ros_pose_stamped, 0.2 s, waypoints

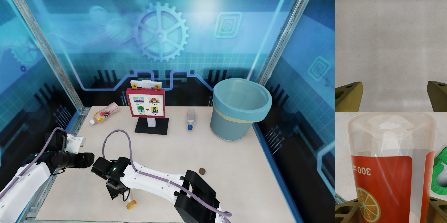R 196 145 87, 15 20 -97, 61 -79 -7, 53. L 298 343 133, 49 0 -87, 0 -100 0, 70. Camera -42 -63 807, 69 3 -72, 2 -100 -1
right_pose: {position: {x: 0.1962, y: 0.1452, z: 0.0868}, orientation: {x: -0.941, y: -0.314, z: -0.103, w: 0.073}}
right_gripper: {position: 0.0534}
left_pose: {position: {x: 0.2979, y: 0.3428, z: 0.1332}, orientation: {x: -0.968, y: -0.001, z: -0.252, w: 0.000}}
left_gripper: {position: 0.0699}

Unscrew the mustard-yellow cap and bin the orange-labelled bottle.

right_pose: {position: {x: 0.2240, y: 0.1404, z: 0.1208}, orientation: {x: -0.948, y: -0.253, z: -0.117, w: 0.153}}
right_gripper: {position: 0.0140}
left_pose: {position: {x: 0.2978, y: 0.3427, z: 0.1331}, orientation: {x: -0.968, y: -0.001, z: -0.251, w: 0.000}}
left_gripper: {position: 0.0688}
